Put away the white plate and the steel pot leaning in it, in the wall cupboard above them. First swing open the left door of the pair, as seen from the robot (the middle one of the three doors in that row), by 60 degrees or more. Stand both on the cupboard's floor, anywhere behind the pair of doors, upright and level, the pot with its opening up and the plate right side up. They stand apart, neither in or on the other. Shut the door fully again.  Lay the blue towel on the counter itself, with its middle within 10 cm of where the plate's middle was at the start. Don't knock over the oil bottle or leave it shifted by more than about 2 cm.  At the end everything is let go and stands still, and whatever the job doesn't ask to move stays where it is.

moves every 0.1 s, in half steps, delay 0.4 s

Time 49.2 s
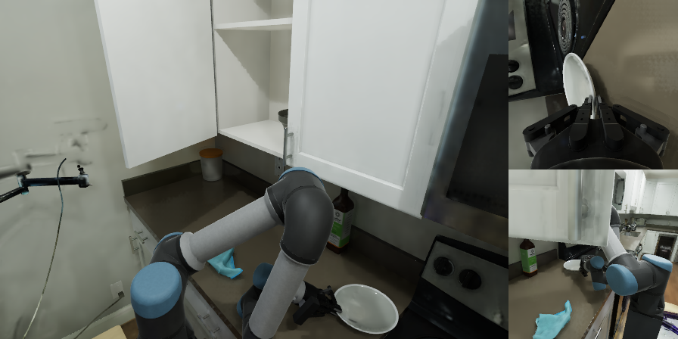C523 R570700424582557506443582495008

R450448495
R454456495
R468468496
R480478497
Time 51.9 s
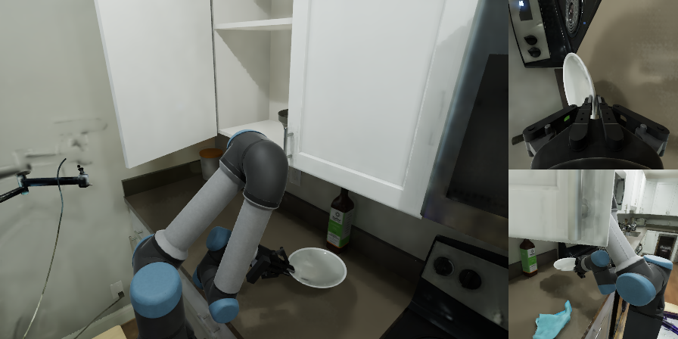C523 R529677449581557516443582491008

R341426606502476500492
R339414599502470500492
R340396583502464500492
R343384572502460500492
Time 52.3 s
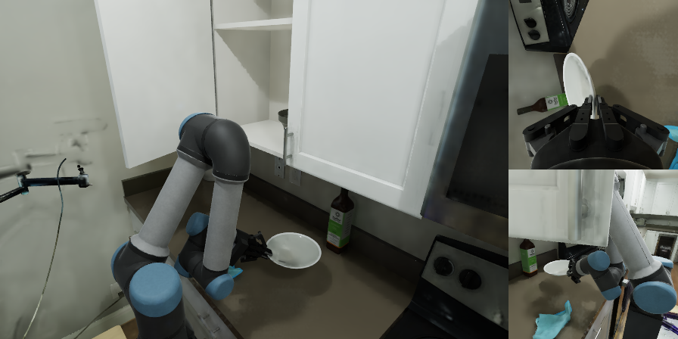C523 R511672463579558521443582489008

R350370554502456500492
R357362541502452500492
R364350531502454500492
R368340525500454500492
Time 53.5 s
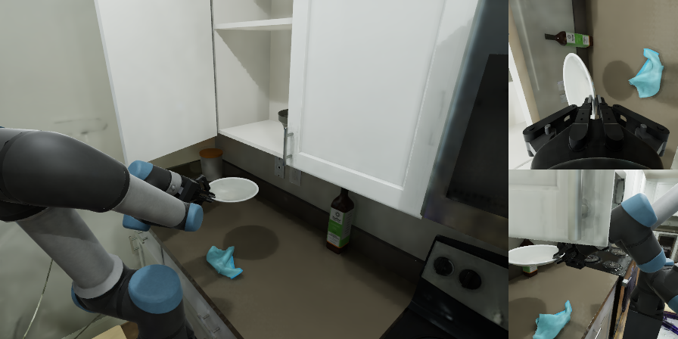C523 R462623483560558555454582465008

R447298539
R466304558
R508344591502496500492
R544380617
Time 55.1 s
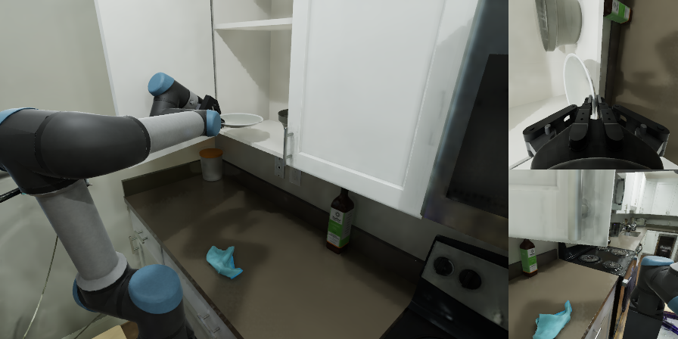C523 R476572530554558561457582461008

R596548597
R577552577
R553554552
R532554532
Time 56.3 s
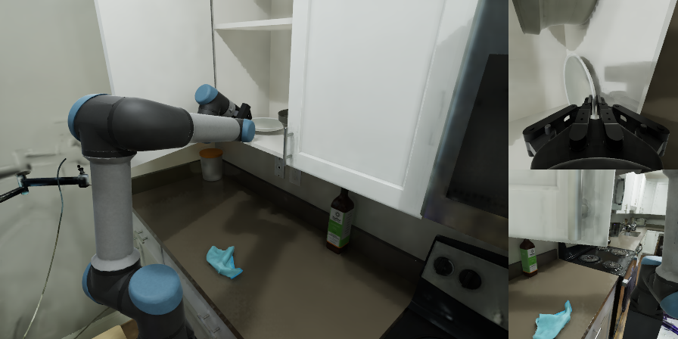C523 R500584555554557562458582460008

hold
hold
hold
hold
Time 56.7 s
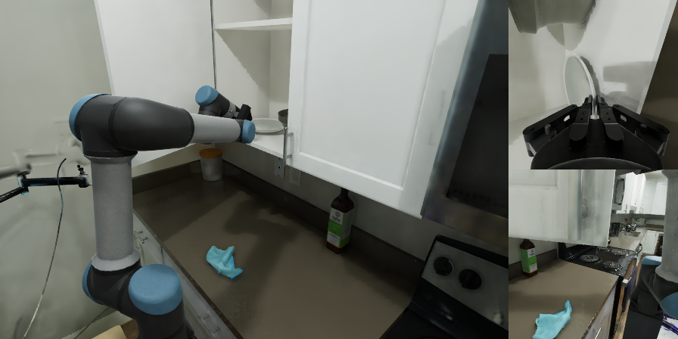C523 R501585556554558562458582460008

R500500500
R500502500
R500504500
R502506500
R502508500
R500510500
R500510500
R500512500
R500500500
hold
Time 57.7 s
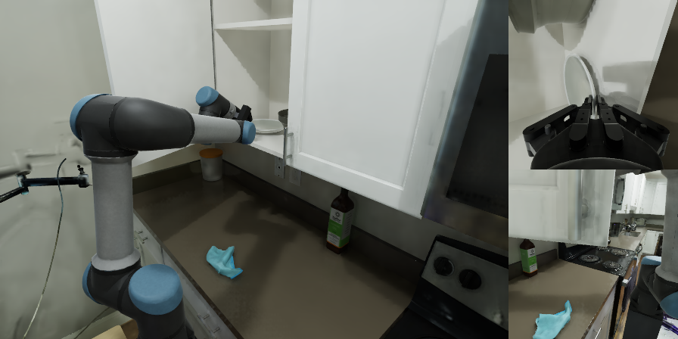C523 R501586556554557562458582460008

hold
hold
hold
hold
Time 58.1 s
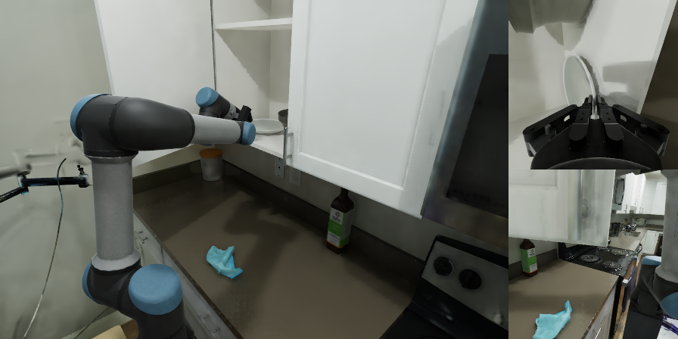C523 R501586556554557562458582460008

hold
hold
R500496500
R500492500
R500490500502500500514
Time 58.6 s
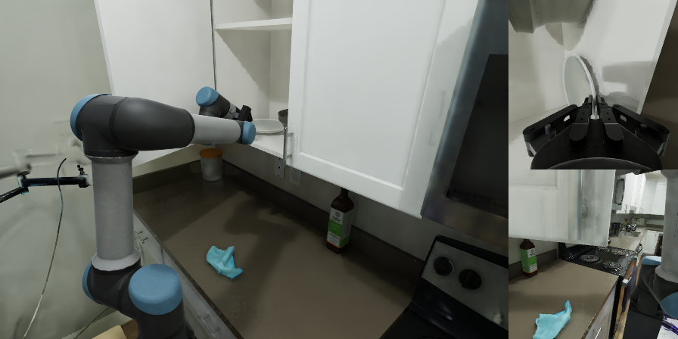C523 R501586556554558562458582460008

R500486500
R498484498502500500508
R496482496502500500508
R483482481500500500510
R470482466
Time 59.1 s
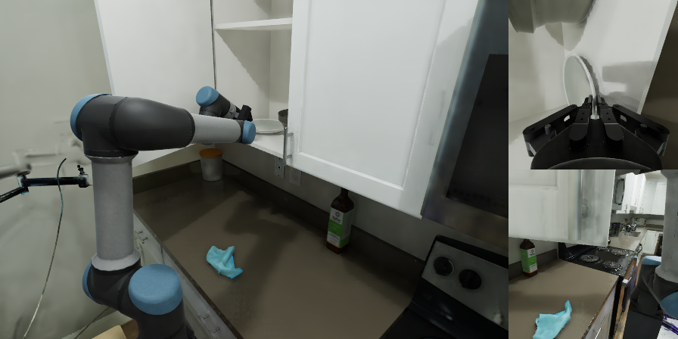C523 R501586556554558561458581460008

R450474437496496494500
R434468411493492487505
R418456376484484475500
R406446347476476464500
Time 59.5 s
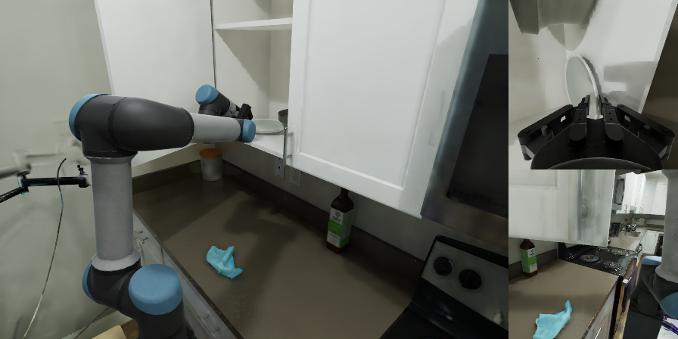C523 R500584555554558562458582460016

R391444330471470458500
R380444322467466454500
R364452322465466452500
R353458326467466452500
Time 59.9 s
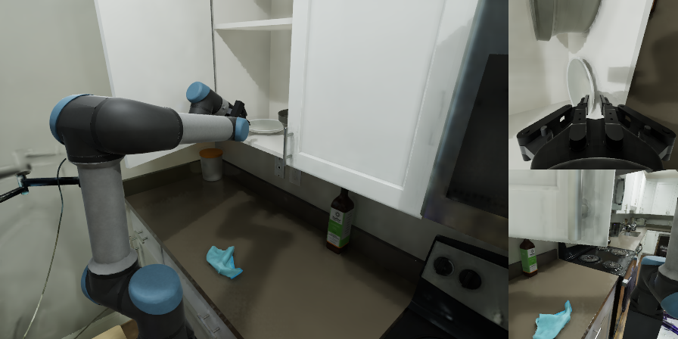C523 R492579543555556562465583456021

R343466331467466452500
R339470335469468452500
R335472337469468454500
R332474338469468454500
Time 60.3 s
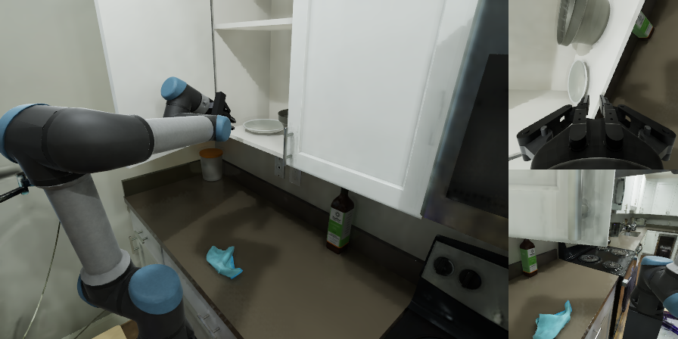C523 R478571522557554562488580441021

R332474338469466452500
R332474340469466452500
R334474341469466452500
R336472343469466452500
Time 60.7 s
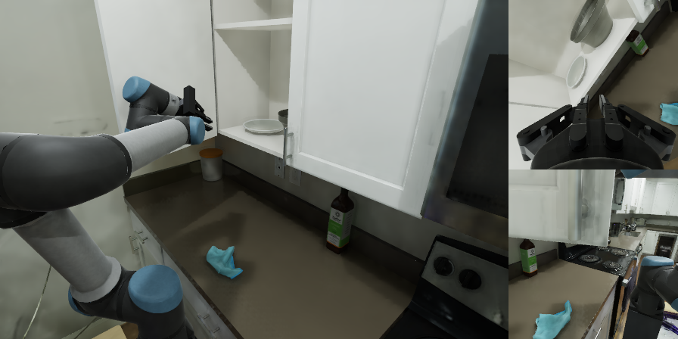C523 R458567503559550563512572431021

R344474349471468454500
R351472358473470456500
R354470378475472458495
R357468396477474460495
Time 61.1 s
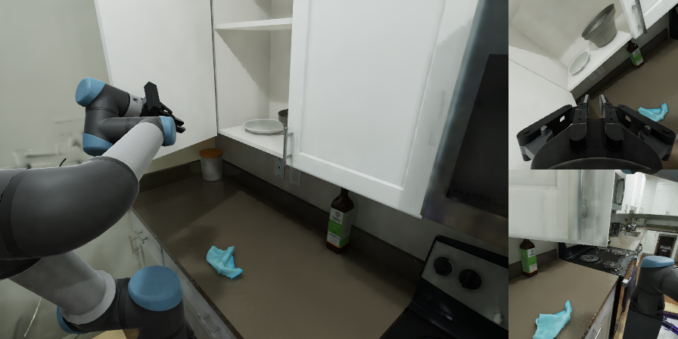C523 R437564484560547565535558426021

R348462428477476458490
R339460455475476456490
R330456493475478456488
R324454522473478456490
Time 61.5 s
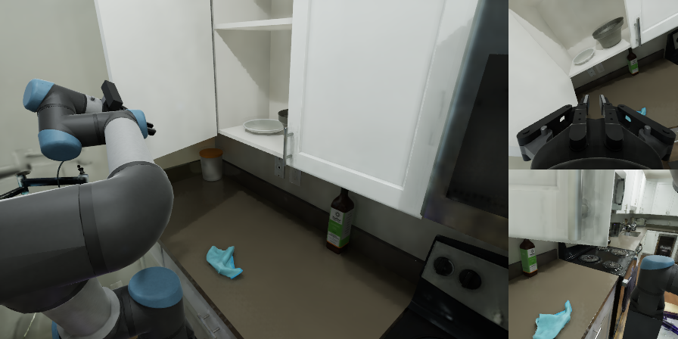C523 R419561468560545566553541425021

R334454557475480456487
R344456584475482458490
R407470606480488467492
R464484622486494475494
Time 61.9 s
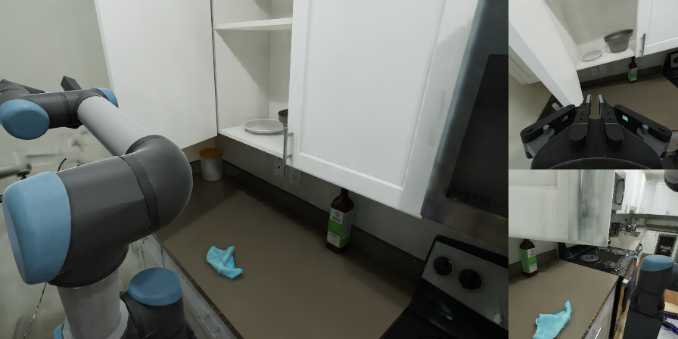C523 R400556463561542567565522427011

R512496619491498485500
R543502613495502492500
R550504594
R549506575
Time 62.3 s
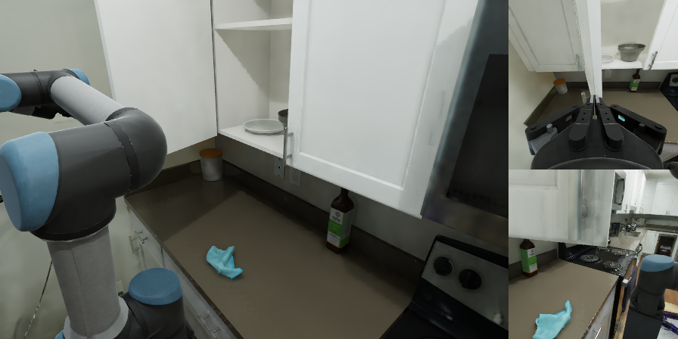C523 R385551474563538568572504431001

R535508550
R522508532
R511508517
R505508510
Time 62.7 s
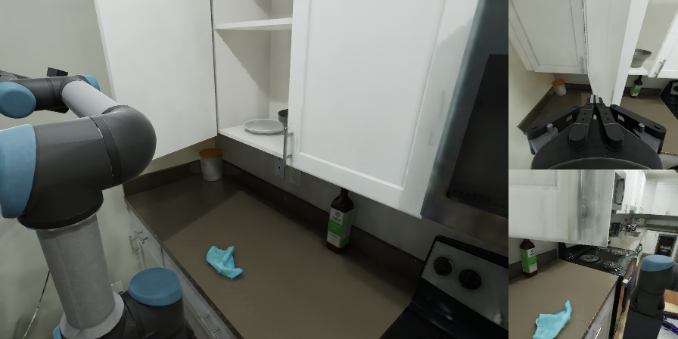C523 R389550486565538566572501430001

R502508506
R500508504
R498506502
R498504500
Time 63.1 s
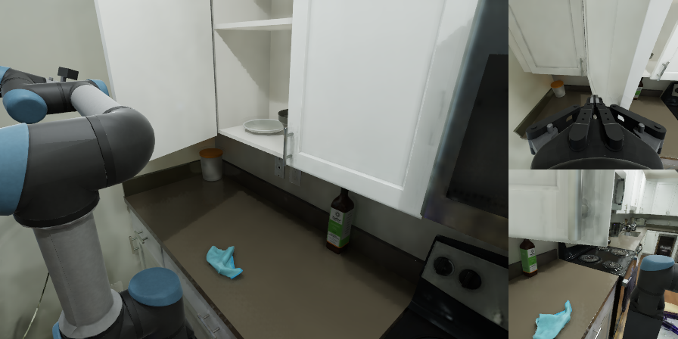C523 R392550490565538566571500430001

hold
hold
hold
hold
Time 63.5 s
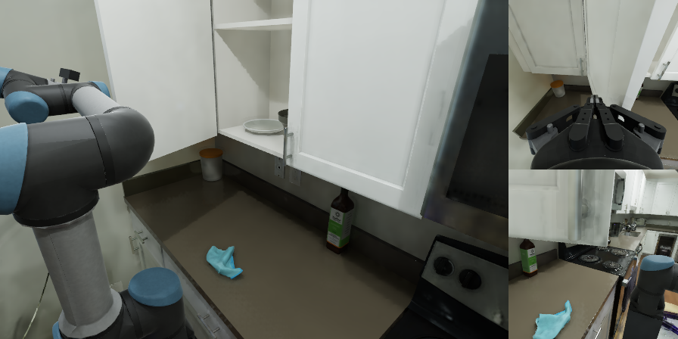C523 R392551491565538566571500430001

R517498485
R536498472
R569496455500502500499
R596496438
R623496426502506500499
R642496419502506500499
R658496420502508500499
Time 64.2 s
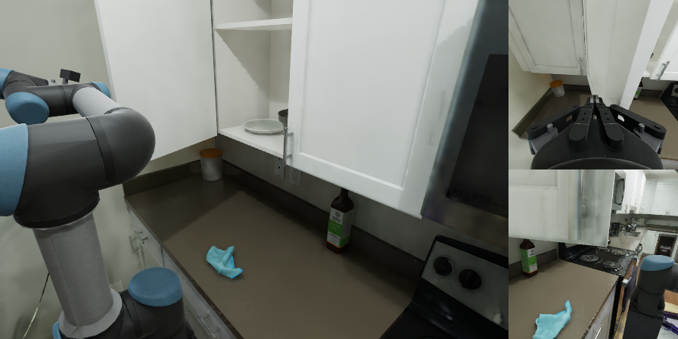C523 R395551489565538566571500430001

R666498423502508500499
R673498431502508500499
R677498438500506500499
R680498446500506500499
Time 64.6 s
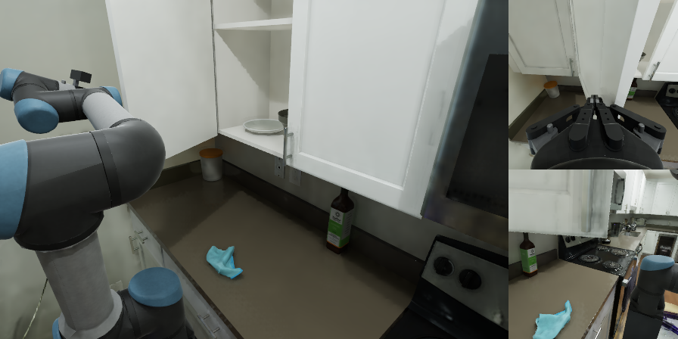C523 R409551480566538565570500428001

R683496454500506500499
R685496464502506500499
R684496472502508498499
R684494482502508498499
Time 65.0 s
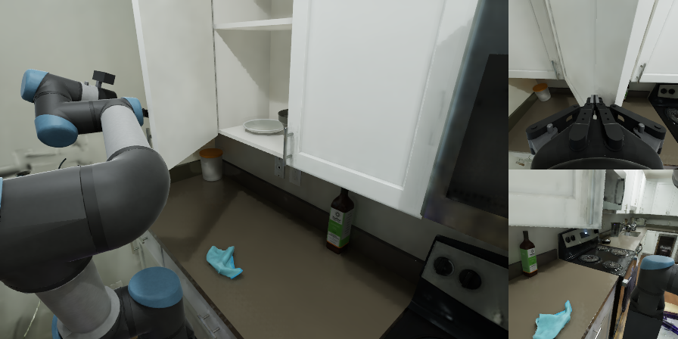C523 R430551472568538562568500426001

R683494490502508498499
R684492500502506496499
R684492510502506496499
R683492520502506496499
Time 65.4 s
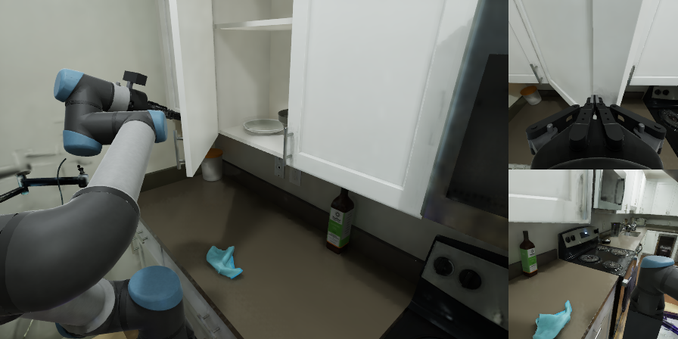C523 R453552469570539560565500424001

R683492528502506496499
R682492538502508496499
R681494546500508498499
R675494556500508498499
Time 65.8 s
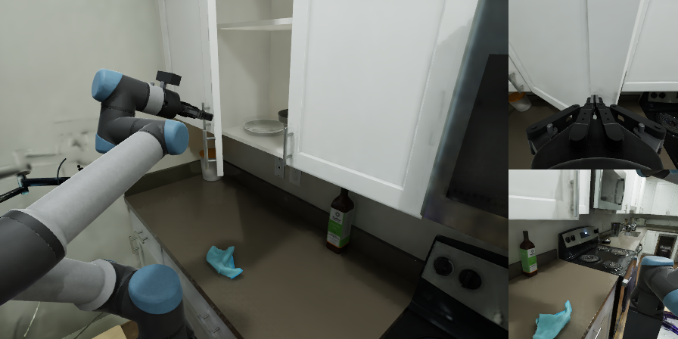C523 R475552470571539558563500423001

R666494561500508498499
R648494562500506498499
R630494561
R607494553
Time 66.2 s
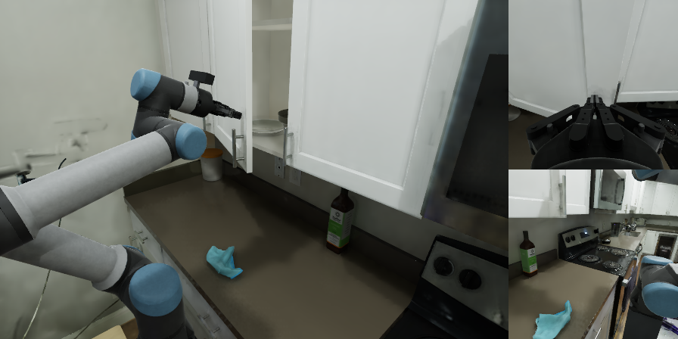C523 R496552475573538556561500421001

R585492544500504498499
R558492530
R537492519
R521492509
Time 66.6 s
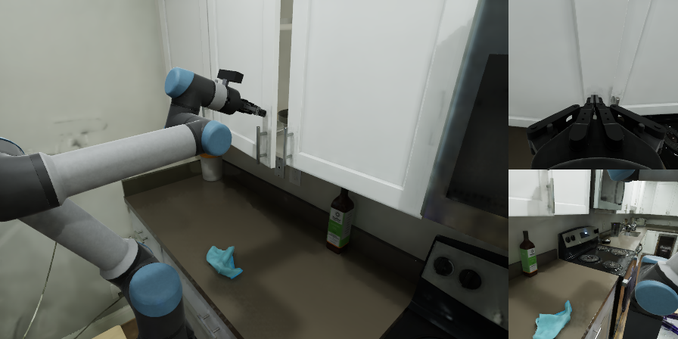C523 R513552483574538555559500419001

R512492503
R506492500
R500494498
R498496496
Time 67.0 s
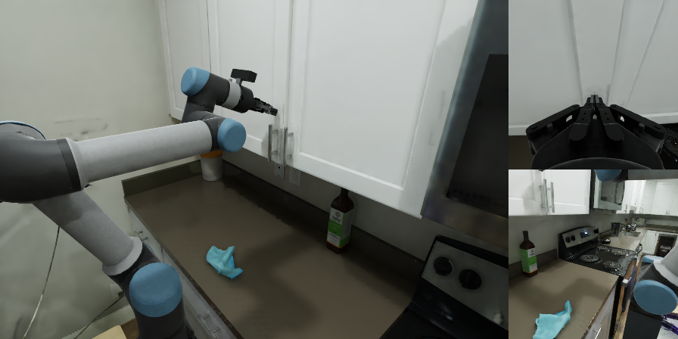C523 R520552487575538554558500419001

R496498496
R496500498
R496500498
R496502500
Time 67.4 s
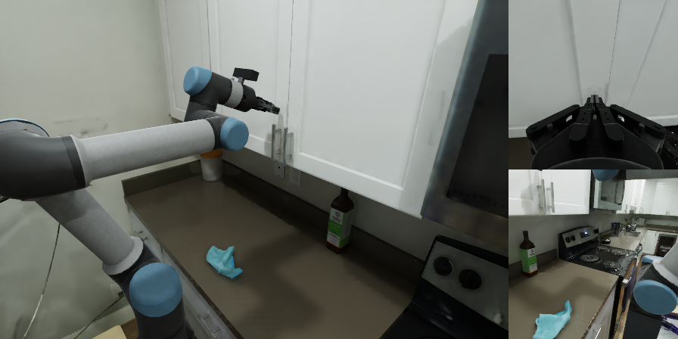C523 R521551487576538553558500418001

R498504500
R498504500
R500504500
R500504500
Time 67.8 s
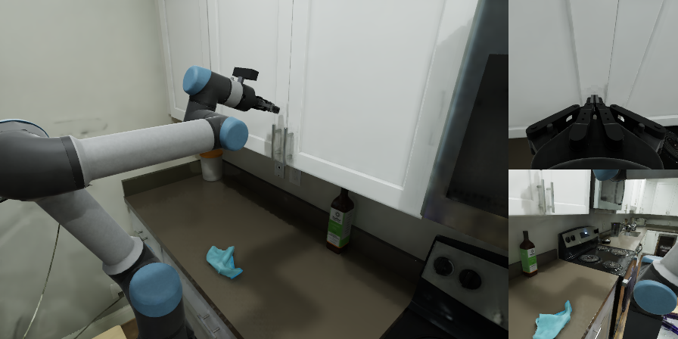C523 R521550487576537553558500418001

hold
hold
hold
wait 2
R481508491500498500514
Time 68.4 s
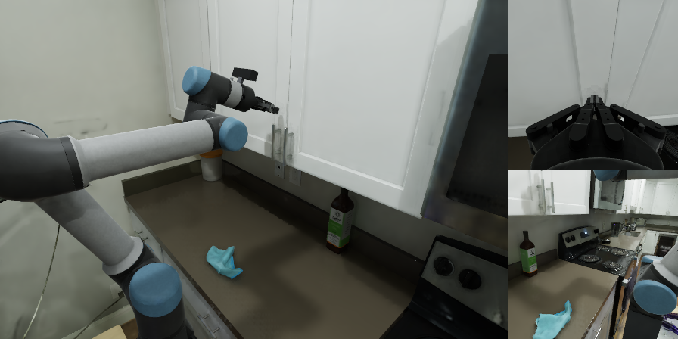C523 R520551487576538554558500418001

R461514479498498500506
R425534459494494502518
R392550441492490503518
R372584433486482505524
R362614431482476507521
R370648437475468510528
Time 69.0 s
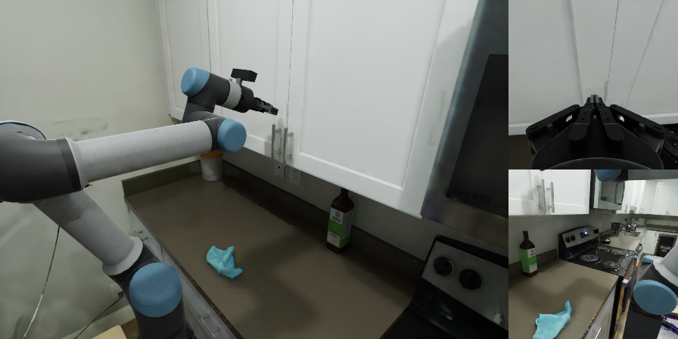C523 R518552485575538554558500419008

R379672446471464512523
R391688455467460512526
R399698459465458514520
R402702463465458514524
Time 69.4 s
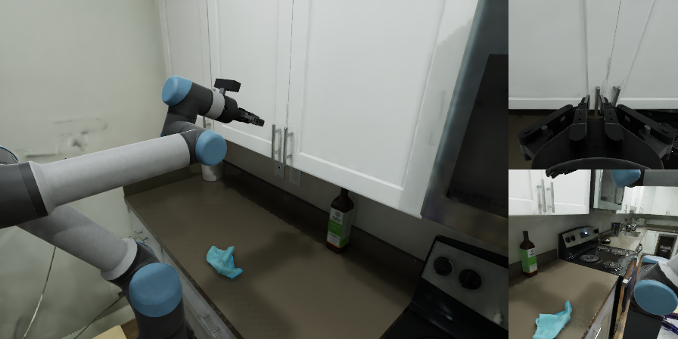C523 R503563477570543557564496424026

R406704464465456514520
R410706468463456514523
R414708470463454514518
R421710477461454513521
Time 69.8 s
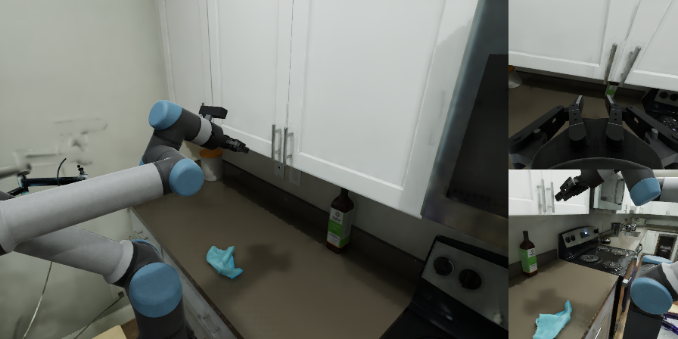C523 R490585471558555560577490436048

R429712483461452515516
R442712492459450515516
R452714501459448515512
R467712512457446517510
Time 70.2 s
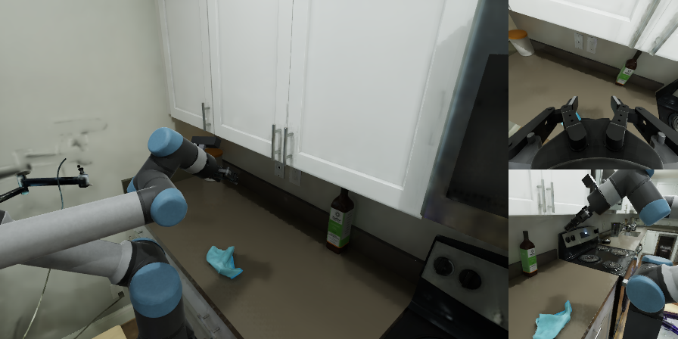C523 R479610467543568560588486454067

R480712523455446517507
R496702532455446517505
R507694539455446517500
R513678541457450515500
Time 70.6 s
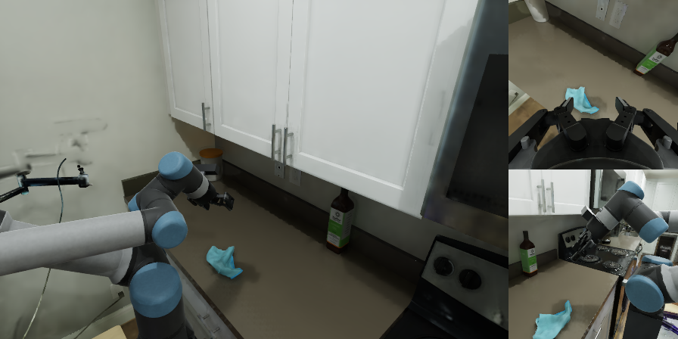C523 R473636467526580554596485475081

R517666543461452515500
R519642541465458512500
R520624537471464510500
R518600531477470509500
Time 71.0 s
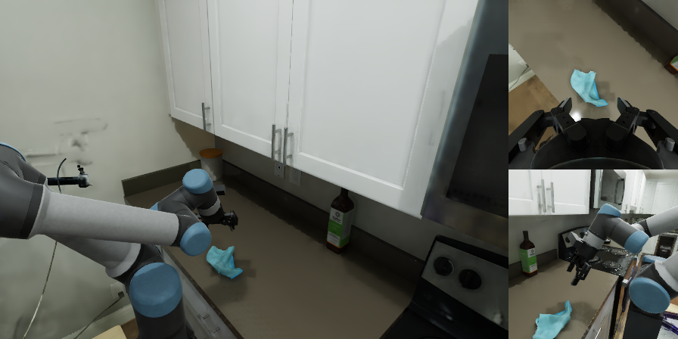C523 R473660471509590542600490500085

R514582527482476507500
R511554519488484503500
R507534515492490501500
R505518508496494500500
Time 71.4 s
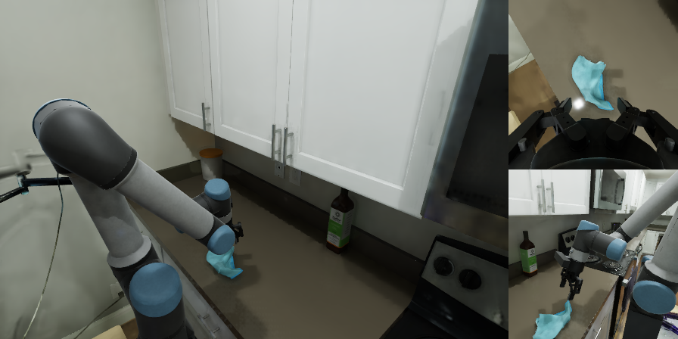C523 R475677475498596529598497517085

R504508506
R502502504
R502500504
R502500504
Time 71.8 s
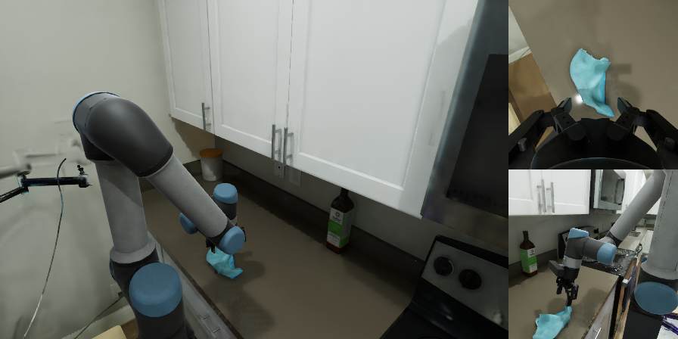C523 R476683477494597524597500524085

hold
hold
hold
hold
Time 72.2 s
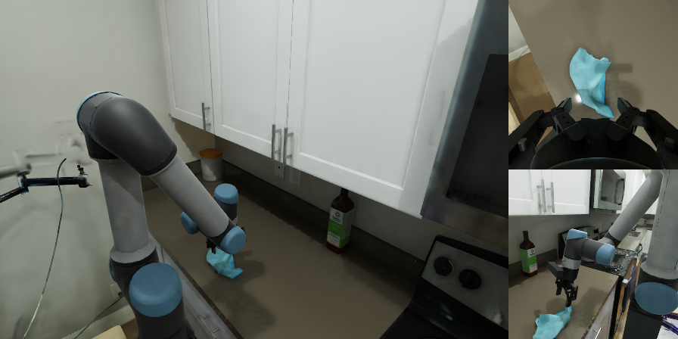C523 R476684477494597524597500524085

hold
R494518494
R489538487
R485564485
R483582485
R485586489
R486584495
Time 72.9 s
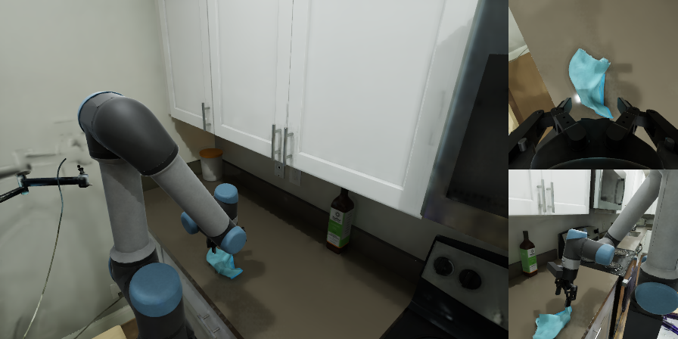C523 R476685477495597524597499525085

R488574499
R490566503
R492558505
R491552507
